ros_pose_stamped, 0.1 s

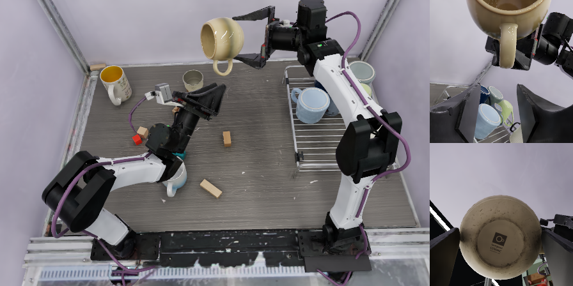R 442 -40 401, 35 93 -15, -50 5 -87, 89. L 341 19 330, 77 -45 44, -63 -47 62, 42. Camera -178 0 942, 50 3 -87, -1 -100 -5
right_pose: {position: {x: 0.4424, y: -0.0403, z: 0.4010}, orientation: {x: -0.688, y: 0.316, z: 0.047, w: 0.651}}
right_gripper: {position: 0.0892}
left_pose: {position: {x: 0.3408, y: 0.0194, z: 0.3304}, orientation: {x: 0.525, y: 0.063, z: 0.676, w: 0.513}}
left_gripper: {position: 0.0420}

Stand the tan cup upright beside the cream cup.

right_pose: {position: {x: 0.4475, y: -0.0405, z: 0.3933}, orientation: {x: -0.689, y: 0.327, z: 0.050, w: 0.645}}
right_gripper: {position: 0.0487}
